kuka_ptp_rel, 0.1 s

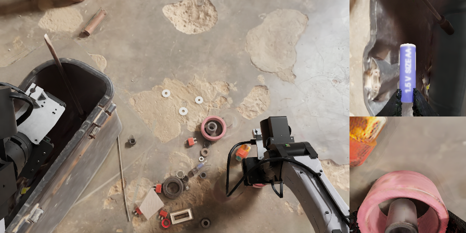R joints -8 82 39 -46 0 0, 200 -258 25, 0 0 -100, -14 -99 0, 69. L joints -9 86 108 -82 -14 40, 329 225 340, 53 17 -83, -56 -67 -49, 13. Camera 130 -11 877, 31 -6 -95, -20 -98 0

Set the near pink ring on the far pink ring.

R: PTP_REL {A1 0.06, A2 -1.47, A3 0.70, A4 -2.43, A5 0.02, A6 -0.04}
R: GRIP(57.7)
L: PTP_REL {A1 1.19, A2 1.00, A3 -0.88, A4 0.11, A5 -0.20, A6 0.65}
L: GRIP(0.0)
